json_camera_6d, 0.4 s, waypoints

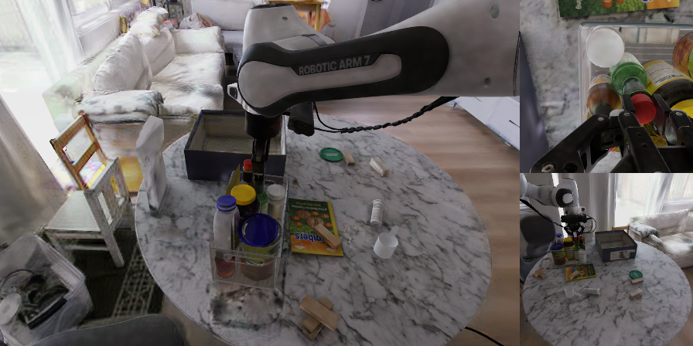R 0 1 664, -4 78 62, -12 62 -78, 24. Camera 595, 5 -78 -63
{"arm": {"position": [0.000, 0.001, 0.664], "rotation": [0.992, 0.109, -0.068, -0.121, 0.615, -0.779], "gripper": 0.024}}

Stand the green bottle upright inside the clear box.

{"arm": {"position": [0.001, 0.002, 0.664], "rotation": [0.992, 0.108, -0.067, -0.120, 0.615, -0.779], "gripper": 0.040}}
